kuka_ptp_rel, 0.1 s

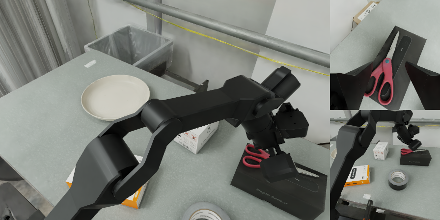R joints -22 141 126 -45 20 30, 525 -279 120, 31 -50 -81, -85 -53 0, 62. Camera 110 -232 581, 60 40 -70, 56 -83 0

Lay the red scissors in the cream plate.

PTP_REL {A1 -0.09, A2 0.35, A3 -0.38, A4 0.83, A5 -0.19, A6 -0.04}
GRIP(63.3)
